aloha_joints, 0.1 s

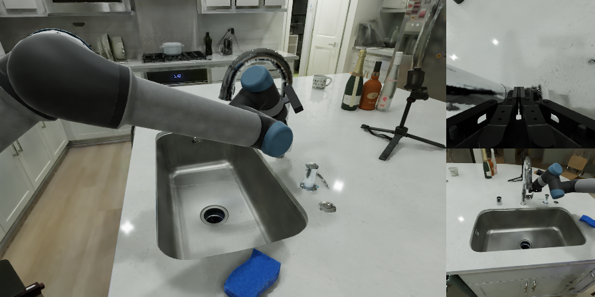R joints -205 -32 56 -155 -78 29, 941 -232 129, 66 -8 -75, -59 -67 -45, 1. Camera 201 -511 487, 70 52 -49, 59 -81 -2
[-3.575, -0.550, 0.978, -2.704, -1.365, 0.510, 0.02]

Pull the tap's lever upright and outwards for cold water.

[-3.575, -0.534, 0.951, -2.690, -1.362, 0.508, 0.00]
